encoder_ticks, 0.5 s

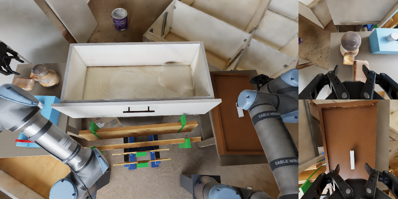R joints -97 -91 -111 -68 90 -8, 452 -537 686, 0 0 -100, 1 -100 0, 88. L joints -40 -136 -45 -104 76 139, 622 766 685, 2 -36 -93, -100 -4 0, 83. Camera 148 6 1476, 37 -1 -93, 4 -100 2
944,1013,786,1272,3070,1954,88,1589,500,1534,861,2909,3627,83

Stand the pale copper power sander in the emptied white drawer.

944,1013,786,1272,3070,1954,87,1577,509,1461,923,2909,3631,82
